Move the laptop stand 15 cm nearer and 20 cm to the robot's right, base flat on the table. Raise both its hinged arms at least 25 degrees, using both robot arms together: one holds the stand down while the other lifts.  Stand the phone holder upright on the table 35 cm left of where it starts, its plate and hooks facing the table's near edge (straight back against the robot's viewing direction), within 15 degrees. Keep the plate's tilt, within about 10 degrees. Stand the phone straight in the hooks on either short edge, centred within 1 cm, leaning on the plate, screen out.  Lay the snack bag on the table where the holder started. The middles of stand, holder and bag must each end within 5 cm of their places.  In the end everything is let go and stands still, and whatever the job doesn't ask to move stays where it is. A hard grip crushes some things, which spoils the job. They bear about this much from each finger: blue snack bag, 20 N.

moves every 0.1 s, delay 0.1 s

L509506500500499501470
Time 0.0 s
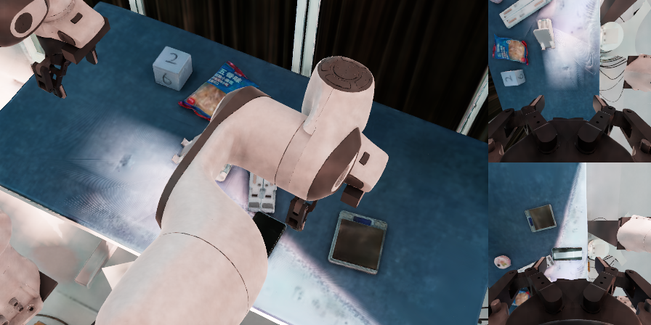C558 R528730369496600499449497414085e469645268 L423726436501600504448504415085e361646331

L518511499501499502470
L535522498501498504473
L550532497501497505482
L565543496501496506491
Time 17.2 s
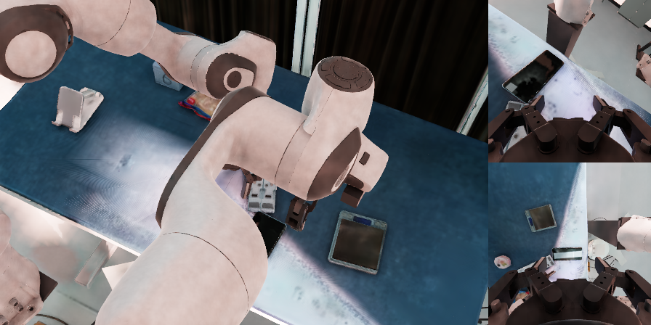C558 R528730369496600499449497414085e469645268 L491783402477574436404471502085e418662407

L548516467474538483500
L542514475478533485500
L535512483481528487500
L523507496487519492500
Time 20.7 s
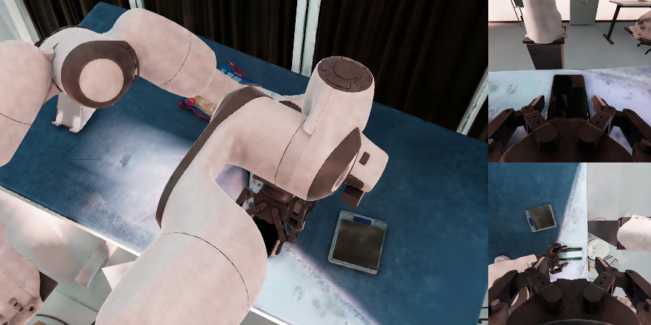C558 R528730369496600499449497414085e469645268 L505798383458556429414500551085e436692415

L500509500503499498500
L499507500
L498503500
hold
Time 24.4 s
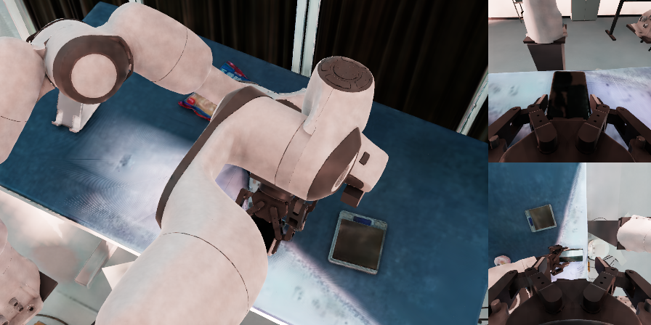C558 R528730369496600499449497414085e469645268 L504795383461560430413501550072e433686414

L453471524511499496490
L461481517509499496490
L460485517510499496490
L460487518511500495490
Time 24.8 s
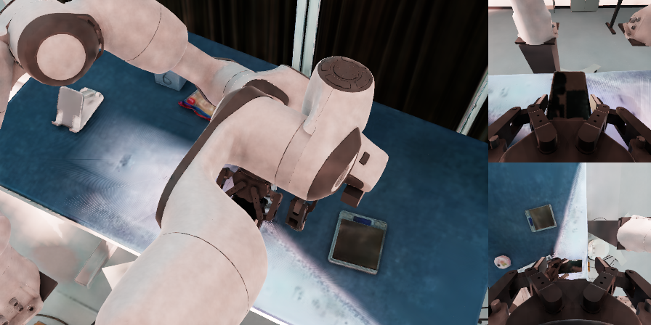C558 R528730369496600499449497414085e469645268 L495788390464566435413500549072e424672413

L457487521512500495490
L464488517510500496490
L462487520511500496490
L460487522512500496490
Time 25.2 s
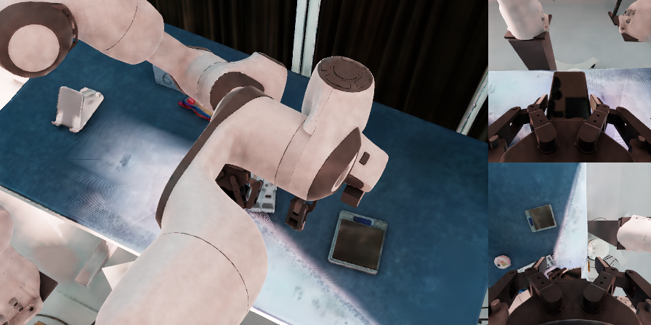C558 R528730369496600499449497414085e469645268 L486786397468573439412500547072e417663410

L457487525513500495490
L463488520512501496490
L461488521512501496490
L460488523513501496490
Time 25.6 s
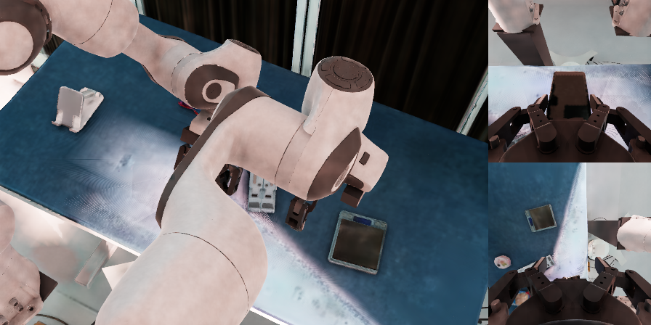C558 R528730369496600499449497414085e469645268 L476784404472579445411501546072e410655405

L457488526514501496490
L464488522512501497490
L462488523512500496490
L461488524513500496490
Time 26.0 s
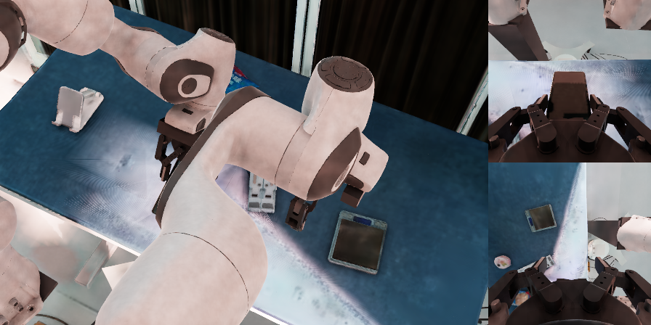C558 R528730369496600499449497414085e469645268 L467782411476585453411500546072e404649398

L458487526513500495490
L465488520511500497490
L464487521511500496490
L464487522512500496490
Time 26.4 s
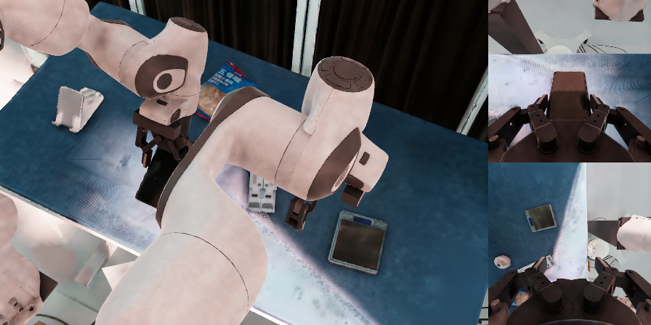C558 R528730369496600499449497414085e469645268 L457781419480590461411500545072e398644390

L460487525513499495490
L467488519510499496490
L466487519510499496490
L465487521511500495490
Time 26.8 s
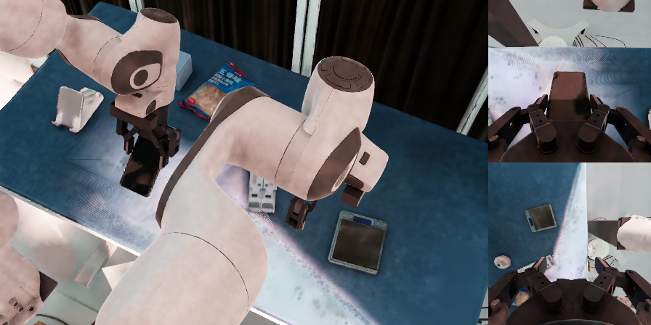C558 R528730369496600499449497414085e469645268 L447779426484594469410499545072e395641382

L462487524512499494490
L469488518510499496490
L467487519511499496490
L467487521512500495490
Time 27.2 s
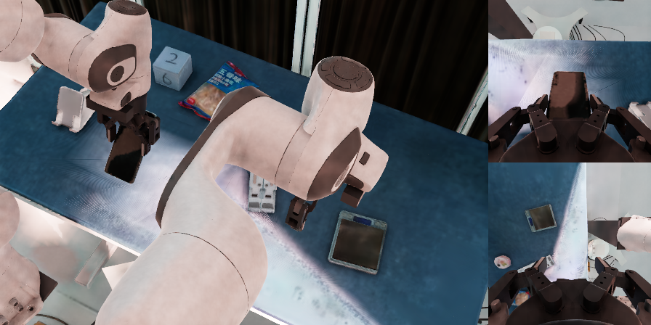C558 R528730369496600499449497414085e469645268 L438777433488597477410499544072e391639375

L463487524512500495490
L469488518510499496490
L468488519510499496490
L468488521511499495490
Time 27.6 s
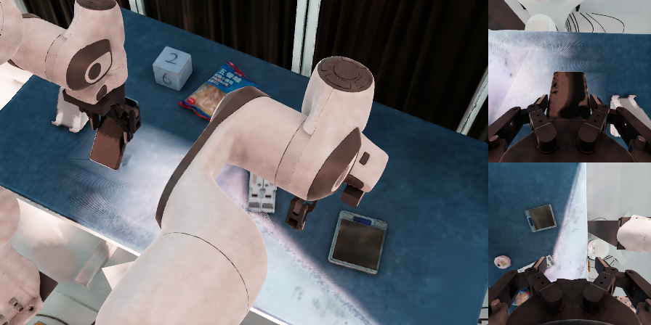C558 R528730369496600499449497414085e469645268 L428775441493599486410499543072e389638370

L464487525512499495490
L470488519510499496490
L469488519510500496490
L469488521511500495490
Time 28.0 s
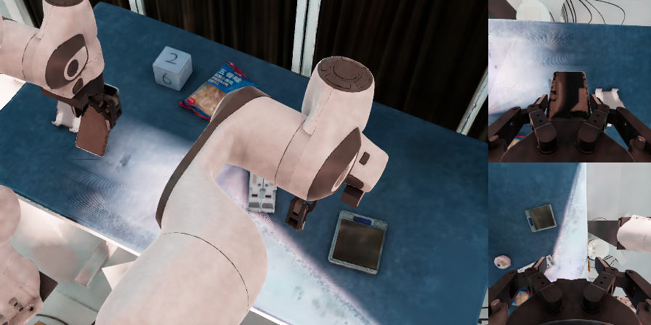C558 R528730369496600499449497414085e469645268 L419774448497600495409500542072e386637366

L465487524512500495490
L472489519509499496490
L472490521509499496490
L475492523509500496490
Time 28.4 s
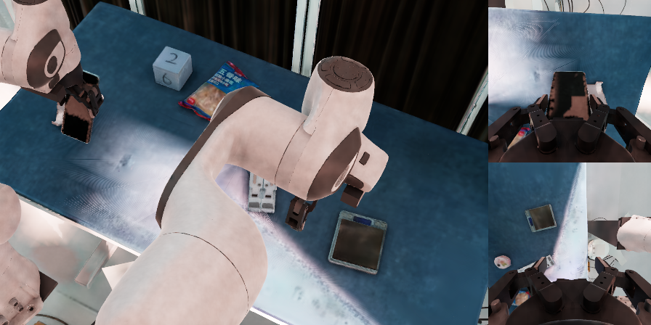C558 R528730369496600499449497414085e469645268 L409772455501600503409500541072e384637365

L477493522508500496490
L481498521506500497490
L487502520505500498490
L492505520503500499490
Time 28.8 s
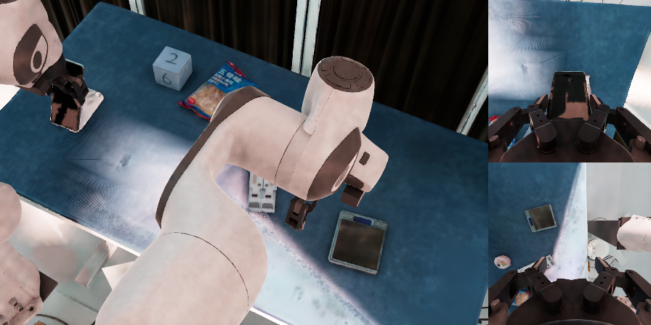C558 R528730369496600499449497414085e469645268 L402771461505599510409500541072e383637365

L497506517
L499505517
L499504517
L499503517
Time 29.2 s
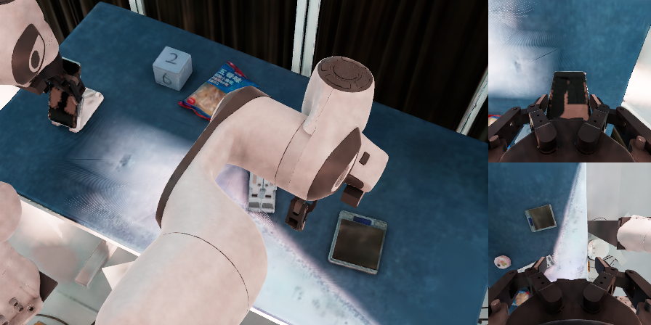C558 R528730369496600499449497414085e469645268 L400773464505599511408500540072e383637370

L499503517
L499503517
L498503516
L499502514
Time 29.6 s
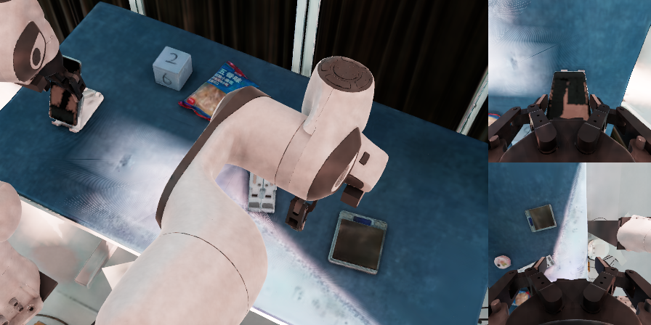C558 R528730369496600499449497414085e469645268 L400774467506599511408501540072e383638373

L499501512
L500499510
L500498508
L500497508
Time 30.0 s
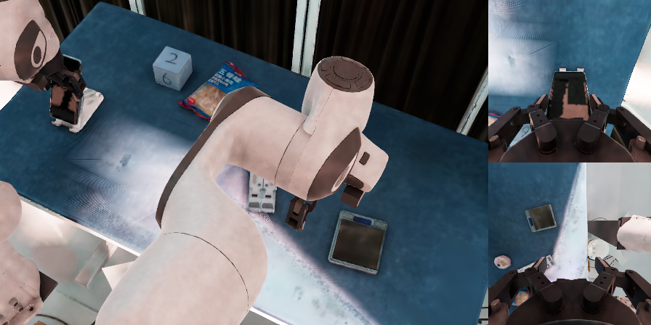C558 R528730369496600499449497414085e469645268 L399775469506599511408501540072e383638376

L499497507
L499498506
L499499504
L499500502
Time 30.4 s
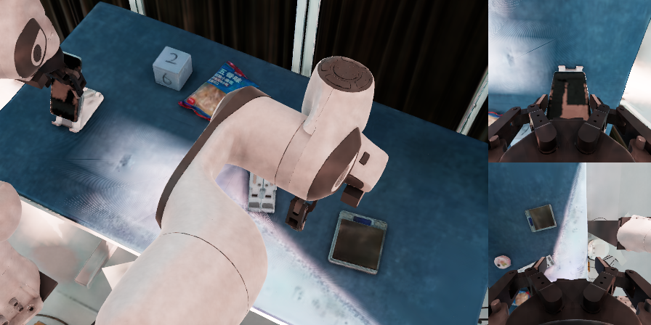C558 R528730369496600499449497414085e469645268 L399774470506599512408500540072e383638376

hold
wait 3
L500503499
L500507499
L499510499
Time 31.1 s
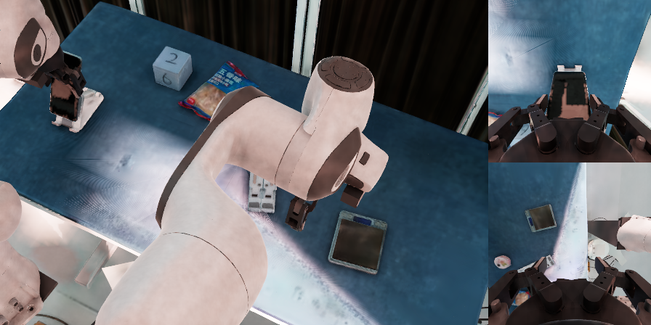C558 R528730369496600499449497414085e469645268 L399775471505599512409500541072e383638377

L499511498
L499510498
L499509498
L499509497
